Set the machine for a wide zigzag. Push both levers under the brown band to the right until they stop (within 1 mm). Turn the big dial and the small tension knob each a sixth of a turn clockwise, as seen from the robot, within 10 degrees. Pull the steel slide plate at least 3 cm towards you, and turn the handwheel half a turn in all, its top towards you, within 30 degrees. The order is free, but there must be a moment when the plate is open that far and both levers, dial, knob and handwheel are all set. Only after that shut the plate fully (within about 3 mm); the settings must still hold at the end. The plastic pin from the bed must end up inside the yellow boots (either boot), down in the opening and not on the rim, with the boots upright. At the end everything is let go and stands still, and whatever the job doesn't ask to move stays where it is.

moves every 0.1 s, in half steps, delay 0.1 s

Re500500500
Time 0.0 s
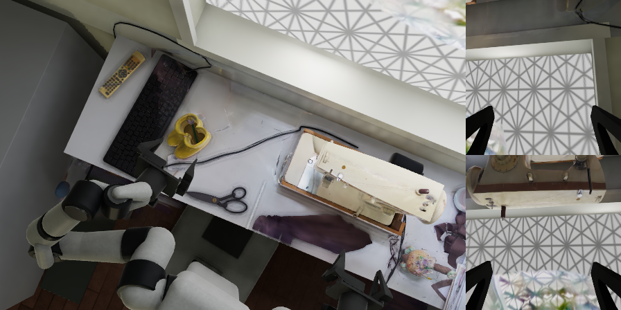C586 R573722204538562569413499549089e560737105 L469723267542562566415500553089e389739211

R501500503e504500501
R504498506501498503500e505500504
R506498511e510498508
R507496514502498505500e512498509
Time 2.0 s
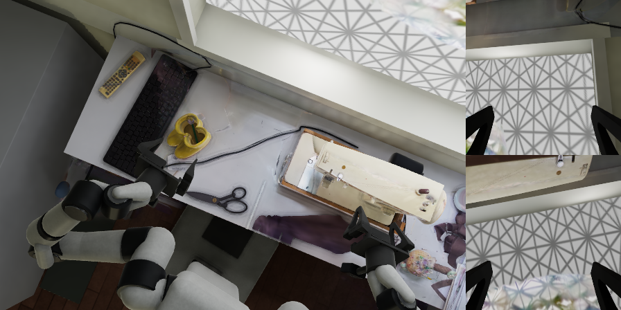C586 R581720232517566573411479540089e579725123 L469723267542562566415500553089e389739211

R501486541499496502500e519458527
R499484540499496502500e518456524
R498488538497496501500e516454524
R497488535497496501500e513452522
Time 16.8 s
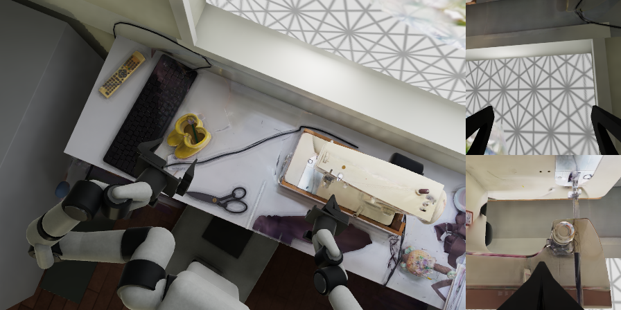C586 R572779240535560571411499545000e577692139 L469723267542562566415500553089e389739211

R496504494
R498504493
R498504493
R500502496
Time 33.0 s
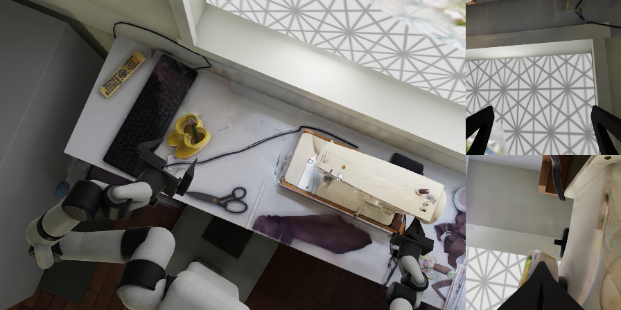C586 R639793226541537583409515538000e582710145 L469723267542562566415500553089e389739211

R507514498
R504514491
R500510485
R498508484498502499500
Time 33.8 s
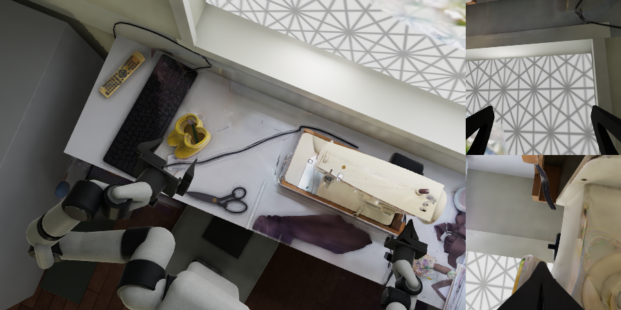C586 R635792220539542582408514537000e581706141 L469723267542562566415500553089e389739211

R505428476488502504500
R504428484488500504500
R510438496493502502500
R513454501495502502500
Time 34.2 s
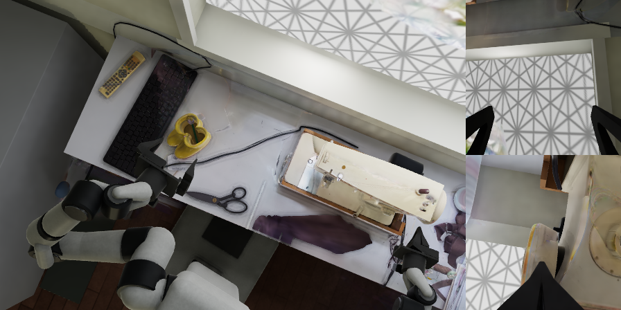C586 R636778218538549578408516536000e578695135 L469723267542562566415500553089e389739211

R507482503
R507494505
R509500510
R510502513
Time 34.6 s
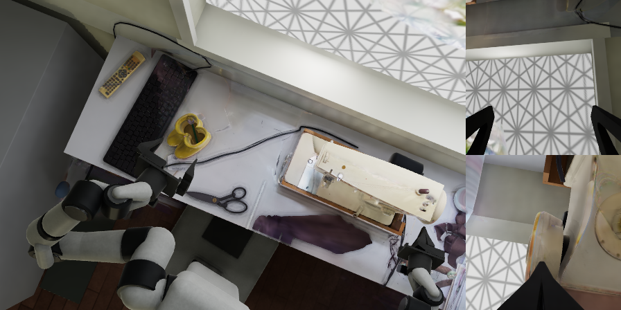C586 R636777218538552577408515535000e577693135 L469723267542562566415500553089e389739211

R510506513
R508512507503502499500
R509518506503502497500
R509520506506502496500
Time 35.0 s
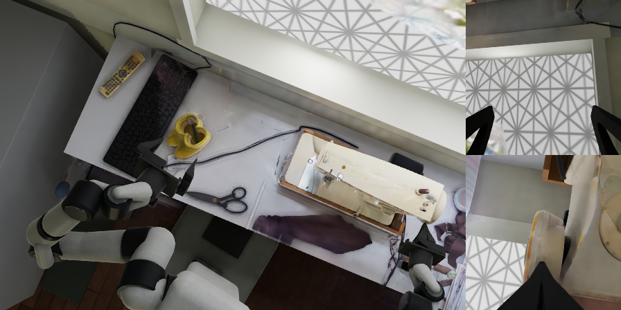C586 R637779220537551577408515535000e578696137 L469723267542562566415500553089e389739211

R511522511509502495500
R515524517511502494500
R516526524514502491500
R518528526517502490500
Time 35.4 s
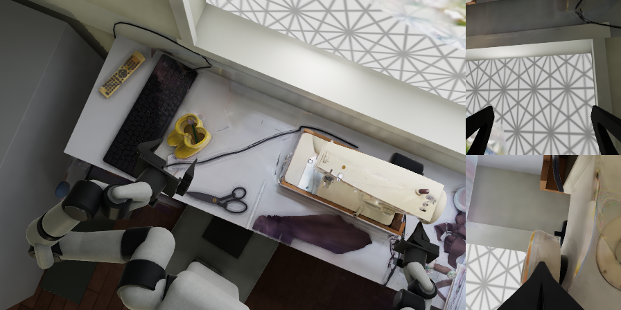C586 R637787222538546580408514536000e580702140 L469723267542562566415500553089e389739211

R519524529517504490500
R519520529514504491500
R514516519511502494500
R512514509509502495500e505532504
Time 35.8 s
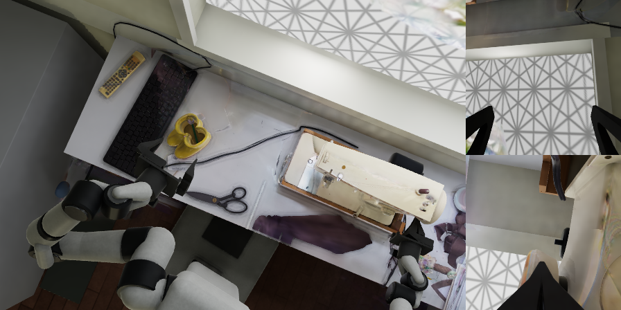C586 R639793226541538583409515538000e582710145 L469723267542562566415500553089e389739211

R507514498504502495500
R504514489
R500512483
R498510478498500499500
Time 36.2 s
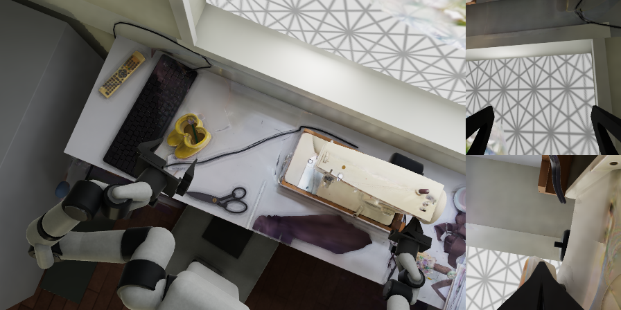C586 R638795227541535584409515538000e582713144 L469723267542562566415500553089e389739211

R494488465493500502500
R490470449488502504500
R497450449486502503500
R505434461488502502500
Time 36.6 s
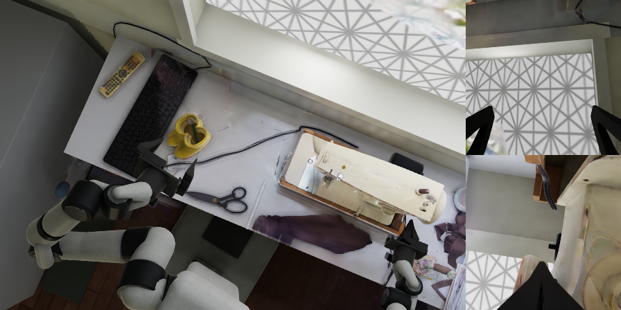C586 R635792220539542582408515537000e581707140 L469723267542562566415500553089e389739211

R506434474490502503500
R505440483490502503500
R507444494490502503500
R510446502491502505500
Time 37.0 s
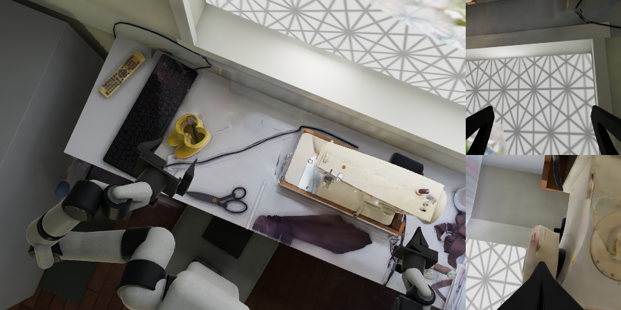C586 R635780217538550578408515535000e578696134 L469723267542562566415500553089e389739211

R508466501
R507484498
R503496497
R502498494
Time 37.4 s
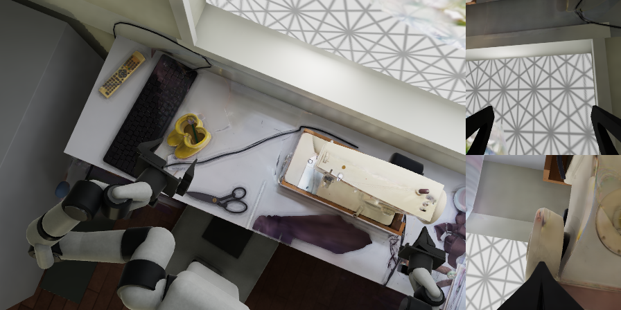C586 R636776218537552577408515535000e577693133 L469723267542562566415500553089e389739211

R504498495
R505500493
R504500495
R503500497
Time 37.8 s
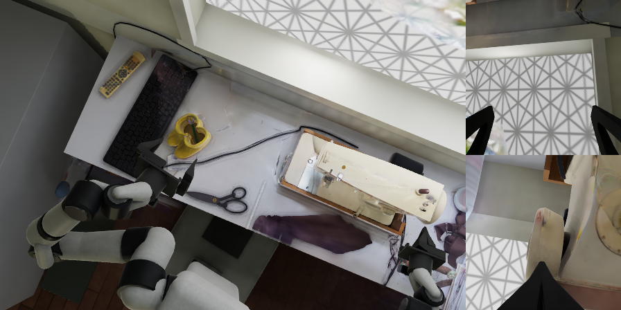C586 R636776218538552577408515535000e577693133 L469723267542562566415500553089e389739211

hold
hold
R504500506
R504502510
R506506513
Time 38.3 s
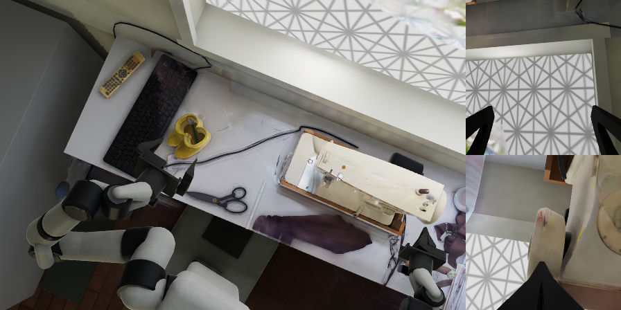C586 R637775218538551577408515536000e577693133 L469723267542562566415500553089e389739211

R503510514
R500512515501500498500
R500512515
R503514514503500497500
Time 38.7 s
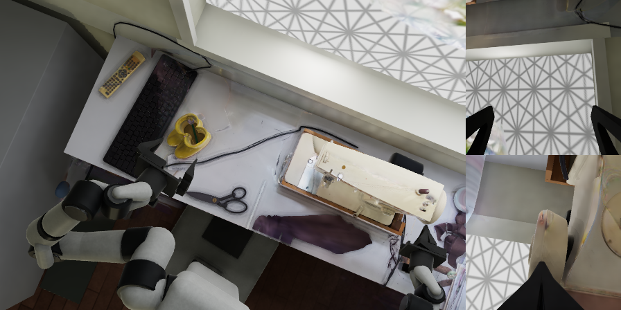C586 R637778219539552576408515536000e578695135 L469723267542562566415500553089e389739211

R504514517506498496500
R505518519508498497500
R508516524510500496500
R504522527514500493500
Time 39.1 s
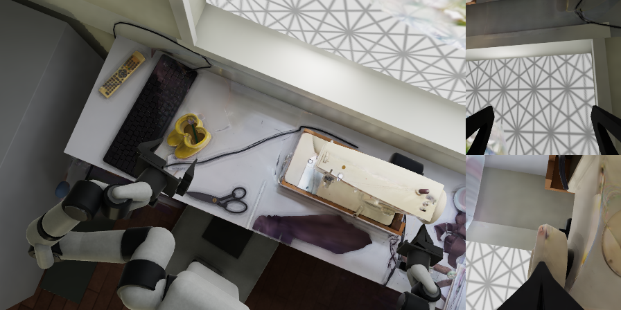C586 R638784219539550578408514537000e580699137 L469723267542562566415500553089e389739211

R503526531514498491500
R502524529514498493500
R499520525511498494500
R492516514509496495500
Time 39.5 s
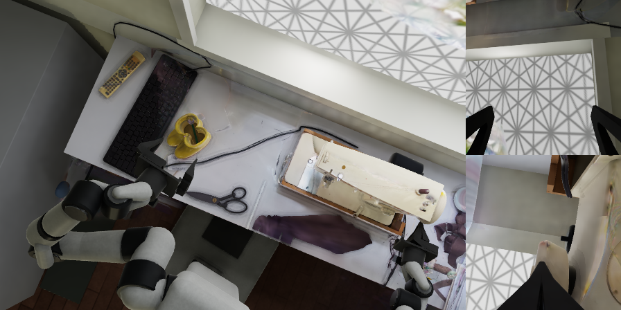C586 R639789222542542581409515539000e581705140 L469723267542562566415500553089e389739211

R490514504505496498500
R489510500
R491512496
R484512487
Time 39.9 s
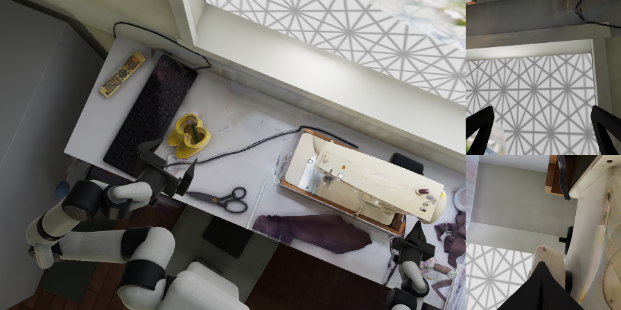C586 R638791221542539582409515539000e581707140 L469723267542562566415500553089e389739211

R474512479499498497500
R456512474493500491540
R448508475490502483540
R445492493489500474540
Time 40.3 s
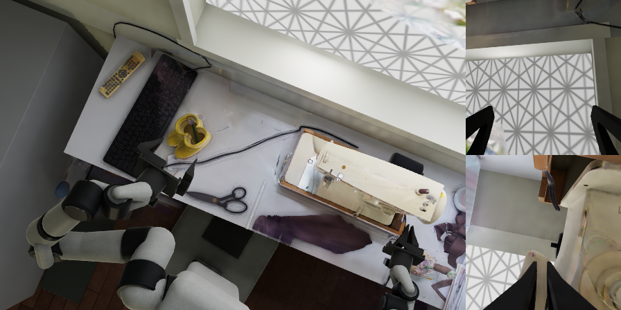C586 R630795216544542580410522538029e580705138 L469723267542562566415500553089e389739211

R450476508490500466527
R451480515485502466514
R457488515482502469505
R475488514491500479500
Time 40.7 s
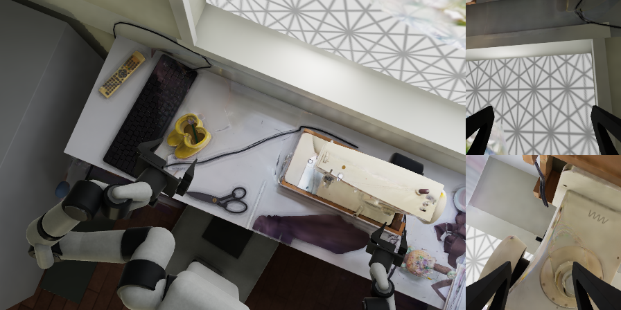C586 R621793217555539574419546536055e579700137 L469723267542562566415500553089e389739211

R480490518492500482500
R476498516487500480500e498480533
R466498525488498482500e497480540
R485486533494496487500
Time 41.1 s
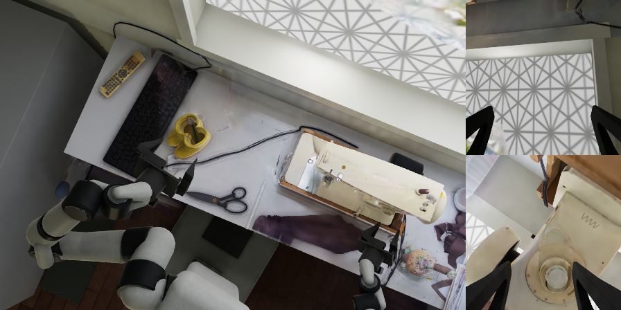C586 R616794217560539570425559532055e578697139 L469723267542562566415500553089e389739211

R496478531498498488500
R487496516493500491500
R480500518493500491500
R480498518494498489500e500492528
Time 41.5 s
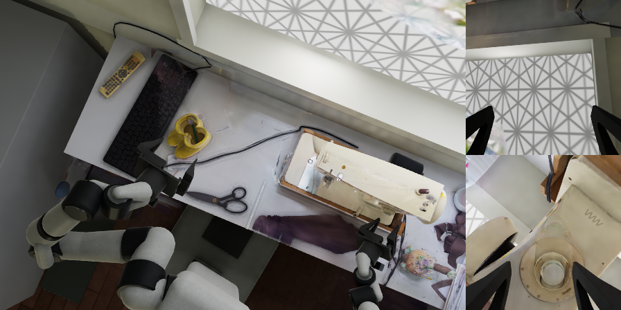C586 R616791221564536568431565531055e578696142 L469723267542562566415500553089e389739211

R483500515494498489500e499492530
R486496518495498491500
R497492514498500493500
R497496507
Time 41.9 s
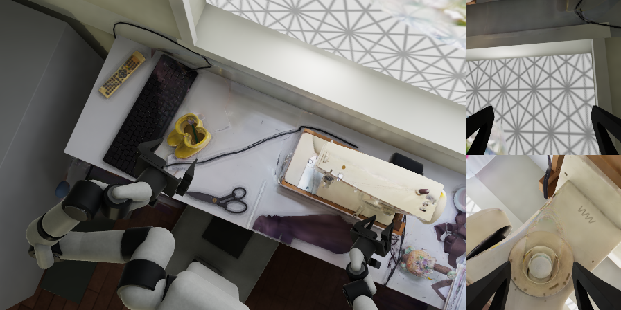C586 R614791222566535566435570528055e578695145 L469723267542562566415500553089e389739211

R493500506
R493500506
R494500504
R494500504
R496500505
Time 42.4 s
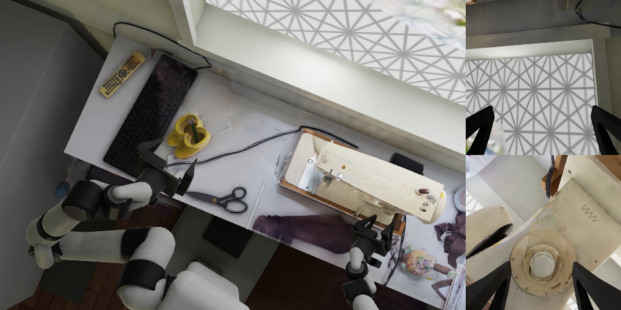C586 R614791223566535566435570528055e578695146 L469723267542562566415500553089e389739211

hold
hold
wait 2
R504502506
R509502514
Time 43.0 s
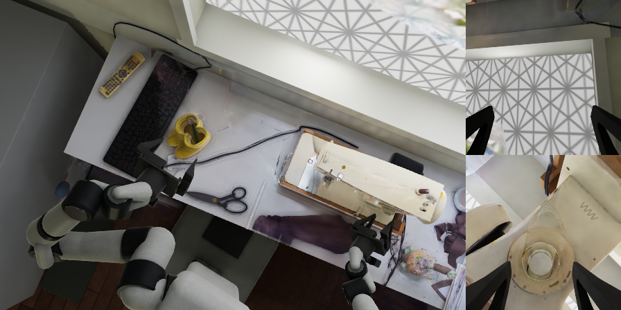C586 R614791223566535566435570528055e578695147 L469723267542562566415500553089e389739211

R511502522
R513498522
R508500518
R506504511
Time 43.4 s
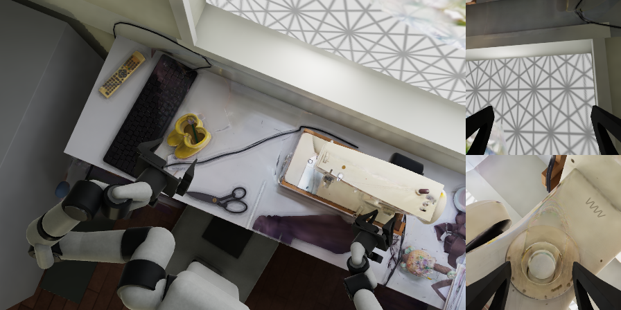C586 R615791227566534567435571528055e578696148 L469723267542562566415500553089e389739211

R510502513
R509502514
R506500511
R502500505500500500473
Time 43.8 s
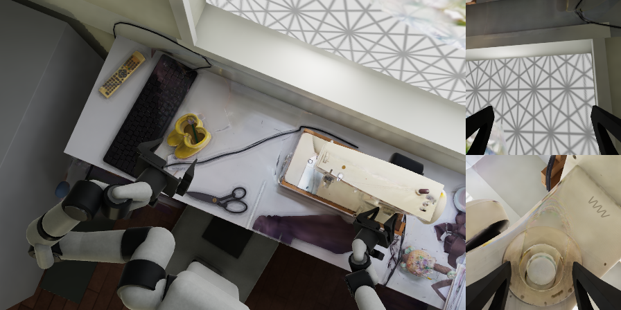C586 R616791229566534567435571528055e578696150 L469723267542562566415500553089e389739211

R502502501500502500473e498498510
R501502503502500501485e498498510
R502500505502500501491
R502500505502500501491
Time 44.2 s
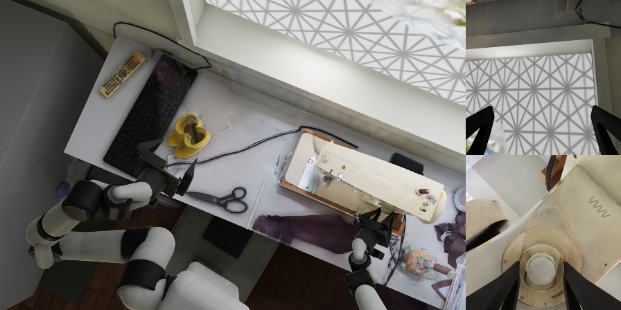C586 R616791229567534566435571528038e578696151 L469723267542562566415500553089e389739211

R502500505500500500491
R502500505502500505490
R502500505504500510490
R502502501508500518490
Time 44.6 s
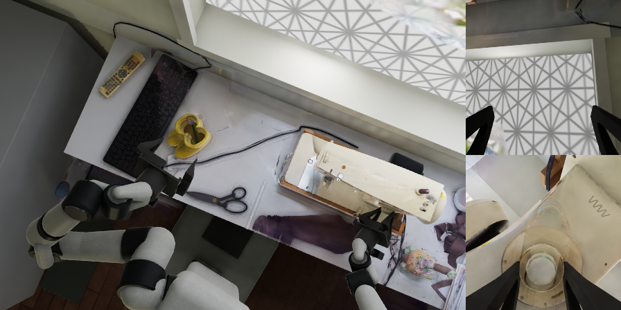C586 R616791229566535566434569529038e578696150 L469723267542562566415500553089e389739211

R501502503512500524490
R501502503514500529490
R501502503515500534490
R501502503516500534490
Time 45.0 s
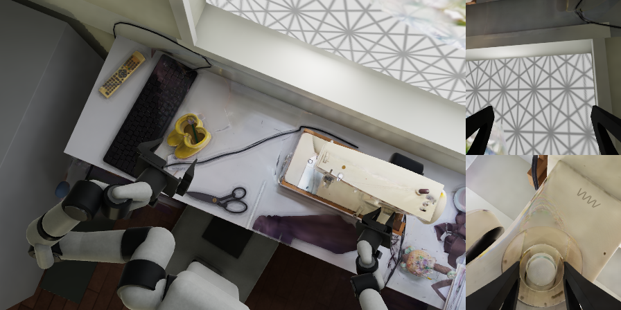C586 R616791229558542570422552534038e578696147 L469723267542562566415500553089e389739211

R501502503515500534490
R501502503515498534490
R501502503515498534490
R501502503515498532490
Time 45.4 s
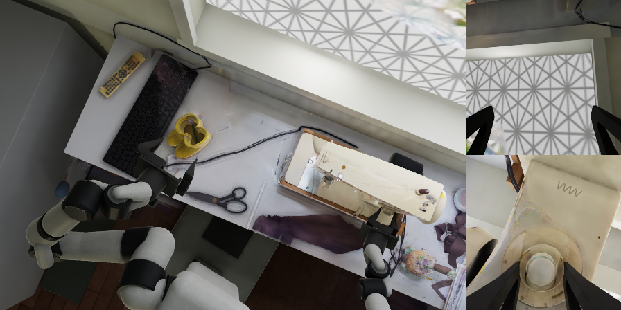C586 R616791229547548574412527538038e579697144 L469723267542562566415500553089e389739211

R501502503515500532490
R499502502515500532490
R501502503515500532490
R499502502515500532490
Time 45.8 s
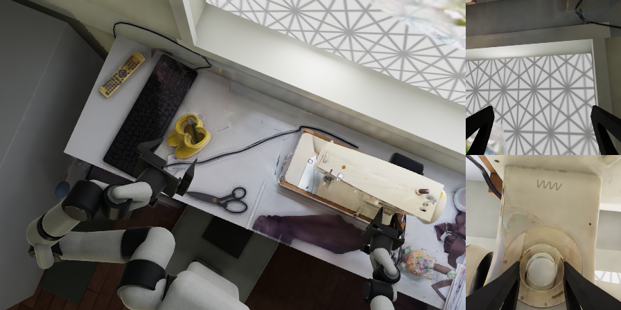C586 R616791229535550579408502540038e579699143 L469723267542562566415500553089e389739211

R499502502515500532490
R501502503514500529490
R501502503510500523490
R501502503507498516490
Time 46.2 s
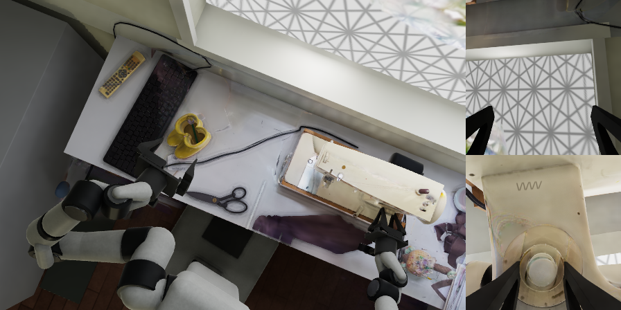C586 R616791229525548584410480539038e580701142 L469723267542562566415500553089e389739211

R501500503504498510490
R501500503502500505515
R501502503502500501515
R501500503502500501511
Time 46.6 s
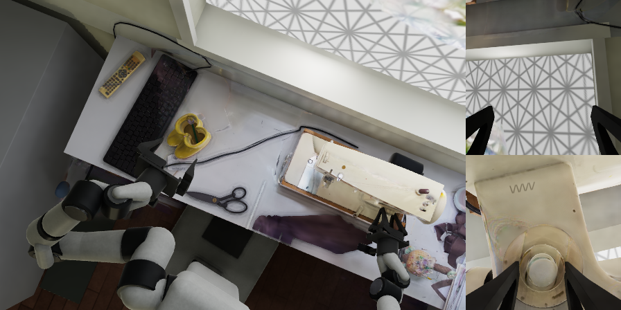C586 R616791229523548585411475538050e580702142 L469723267542562566415500553089e389739211

R501498503
R503496503
hold
hold
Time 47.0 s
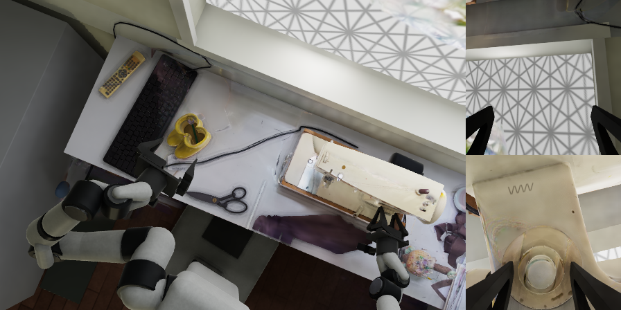C586 R616792229523548585411474538050e580702142 L469723267542562566415500553089e389739211

hold
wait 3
R496498488
R491500475
R479502460
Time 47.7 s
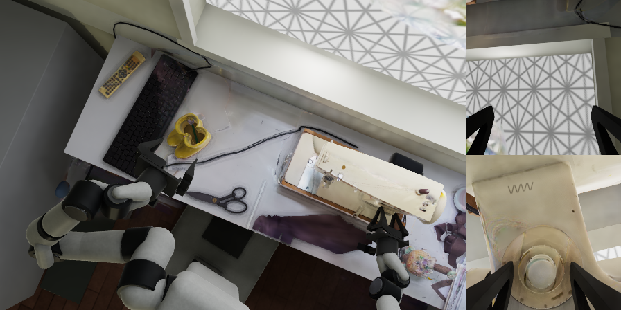C586 R616791229523546586411474538051e580702141 L469723267542562566415500553089e389739211

R473510444494502500500
R467514459486508499477
R468516479479512498477
R460514497475514497488
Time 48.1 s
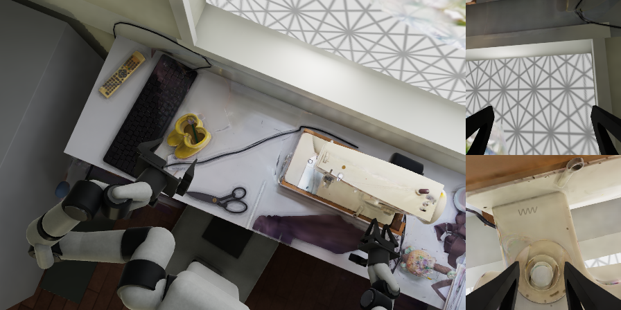C586 R610795221527554580414477545026e579699138 L469723267542562566415500553089e389739211

R456522498469516496500
R468516498481508499500
R473510502486506499500
R473518498479510498500
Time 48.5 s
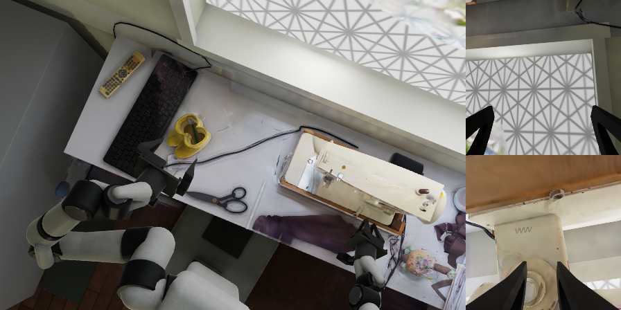C586 R605798220536564567418487556027e578696137 L469723267542562566415500553089e389739211

R461518502480508501500
R473510502489504500500
R482510497489504500500
R481514494487506499500
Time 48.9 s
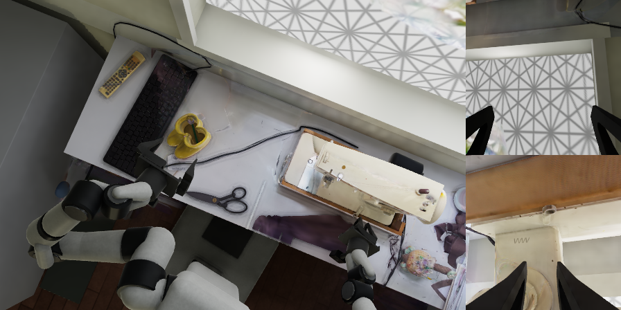C586 R601800220540570559421493562027e578696139 L469723267542562566415500553089e389739211

R477510499489504500500
R477510499489504500500
R483510495491504501500
R480510496491502501500
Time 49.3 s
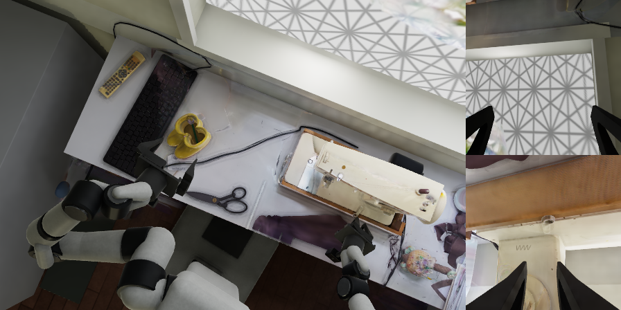C586 R598802220542573553424497565027e578696140 L469723267542562566415500553089e389739211

R481512494489504500500
R484508498493502502500
R487504499
R493502495
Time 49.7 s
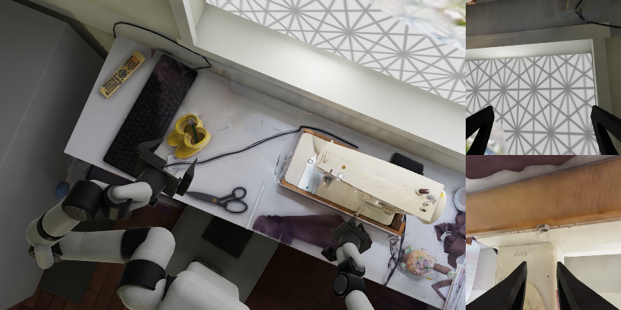C586 R596803220543575550425499566027e578696141 L469723267542562566415500553089e389739211

R495500496
R495500496
R495502496
R497502497
hold
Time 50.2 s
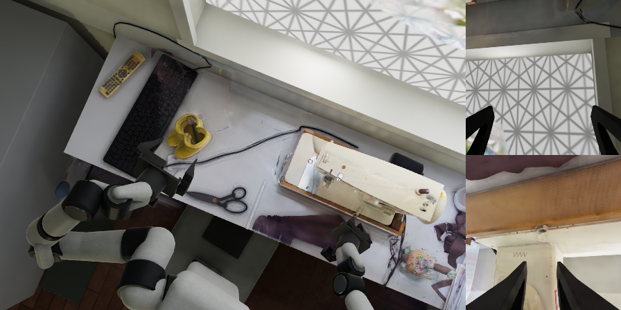C586 R596803220543576549425499566027e578696141 L469723267542562566415500553089e389739211

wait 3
R500504500501500496500
R502508501505500493500
R503514508510500491500
R503520510513498490500
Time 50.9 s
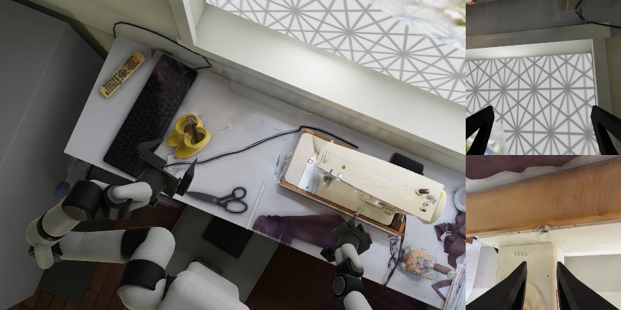C586 R596804221545572552425499566027e579698142 L469723267542562566415500553089e389739211

R506528507514498486500
R509530506517500485500
R504530506514500486500
R502526507511500489500
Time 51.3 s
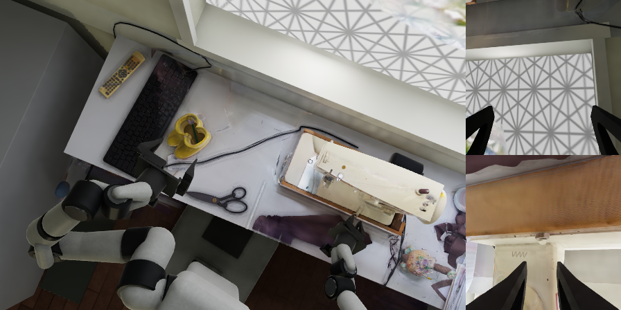C586 R598808222552562559425500567027e580705145 L469723267542562566415500553089e389739211

R504522510509500493500
R506518511506498496500
R507510509
R509502516
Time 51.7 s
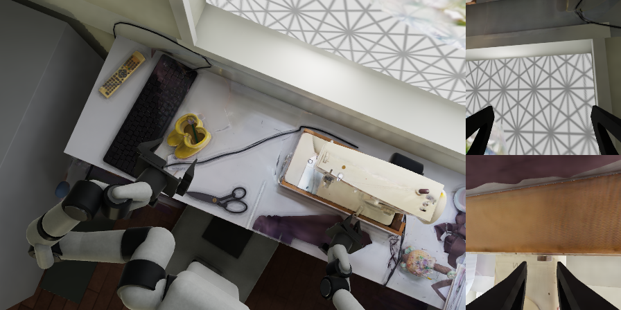C586 R598813222554559560425501567027e581710148 L469723267542562566415500553089e389739211

R508502518
R505504515
R502504512
R504504510
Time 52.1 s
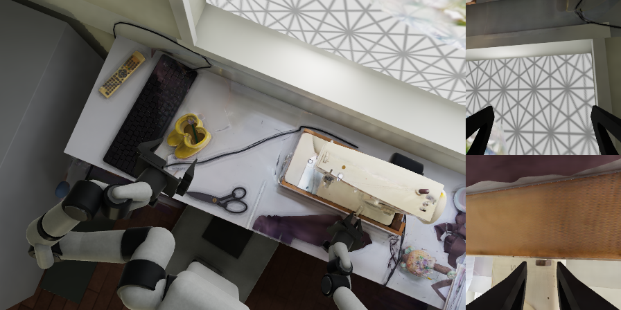C586 R599814223554558561425501566027e581711149 L469723267542562566415500553089e389739211

R505506509
R505506509
R501502509503500499480
R501500509503500499480
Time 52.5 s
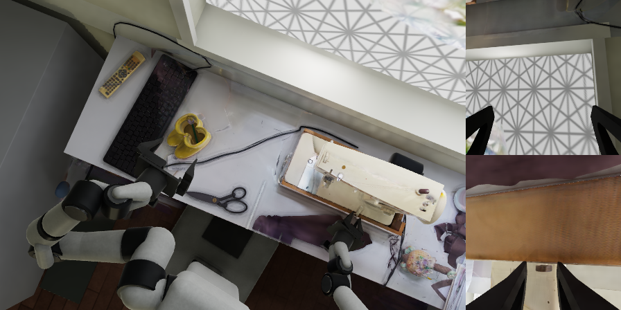C586 R599815224554558561425500566016e581712149 L469723267542562566415500553089e389739211

R505500504503500499491
R506500502503500499495
R506502502501500498495
R506502500501500498495
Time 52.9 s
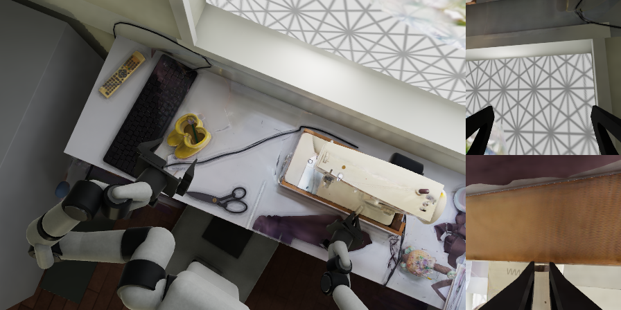C586 R599815225554558562425500566013e581713150 L469723267542562566415500553089e389739211

R506500502
R504500501
hold
R504500501
